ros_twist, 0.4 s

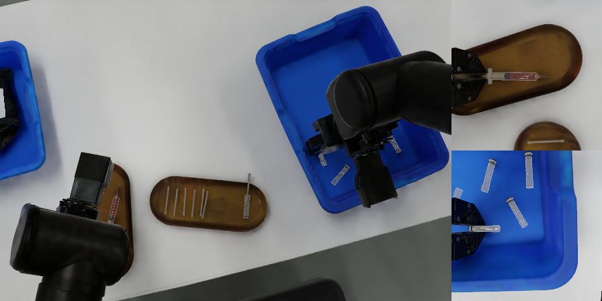R 406 -219 18, 2 11 -99, -7 99 11, 8. L 337 194 20, 0 0 -100, -45 -89 0, 7. Camera 255 -4 1021, 18 -5 -98, -25 -97 0

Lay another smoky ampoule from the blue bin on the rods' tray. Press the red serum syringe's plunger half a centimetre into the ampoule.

right_twist: {linear: {x: -0.005, y: 0.005, z: 0.177}, angular: {x: 0.00, y: -0.01, z: -0.04}}
right_gripper: {position: 0.000}
left_twist: {linear: {x: 0.000, y: 0.001, z: 0.005}, angular: {x: 0.00, y: -0.01, z: -0.01}}
left_gripper: {position: 0.000}
